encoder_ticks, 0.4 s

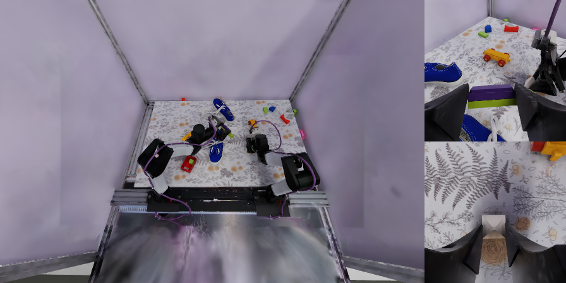R joints 14 85 26 22 -1 1, 334 -215 23, 76 21 -61, 25 -97 -2, 31. L joints -38 102 50 51 17 -1, 368 -47 185, 57 -82 0, -82 -57 2, 63. Camera -174 6 953, 50 3 -87, 1 -100 -2
2211,3019,2341,2294,2042,2055,31,1615,3204,2612,2634,2243,2037,63

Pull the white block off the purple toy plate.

2209,3034,2327,2345,2039,2046,0,1615,3204,2612,2633,2243,2037,23
